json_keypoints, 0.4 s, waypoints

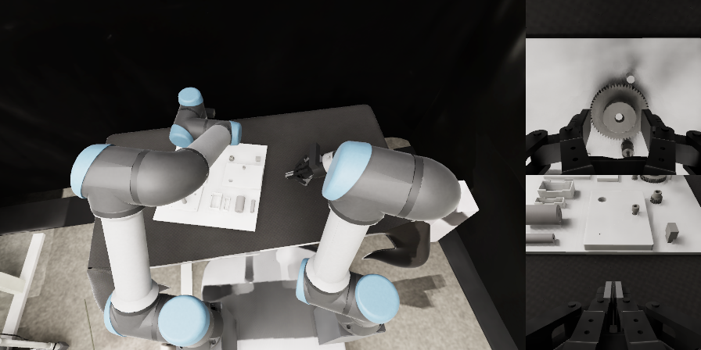R 479 -103 70, 18 77 -62, 98 -22 0, 1. L 654 220 51, 0 0 -100, -23 -97 0, 45. Camera -118 43 1085, 51 -3 -86, -10 -99 -2
{"right": {"points": [457.5, -194.8, 144.4, 468.4, -100.5, 70.1, 489.1, -105.2, 70.2]}, "left": {"points": [654.2, 219.8, 171.1, 646.5, 188.4, 51.0, 661.3, 252.1, 51.2]}}

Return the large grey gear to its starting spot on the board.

{"right": {"points": [457.5, -195.0, 144.5, 468.9, -100.9, 70.2, 488.4, -105.4, 70.3]}, "left": {"points": [652.2, 216.6, 158.6, 644.6, 185.1, 38.5, 659.5, 248.7, 38.7]}}
